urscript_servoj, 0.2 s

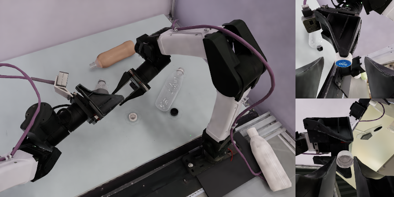R joints 13 98 65 -59 -71 57, 226 -79 200, -22 92 -33, -79 -36 -49, 29. L joints -47 87 33 54 21 -60, 220 -62 205, 38 -93 0, -46 -18 87, 74. Camera -119 -2 700, 50 -25 -83, -44 -90 0
servoj([0.2210, 1.7033, 1.1321, -1.0287, -1.2413, 1.0006]) # right
rq_move(168) # right
servoj([-0.8141, 1.5160, 0.5710, 0.9390, 0.3609, -1.0537]) # left
rq_move(37) # left

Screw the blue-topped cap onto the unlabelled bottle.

rq_move(255) # right
rq_move(48) # left
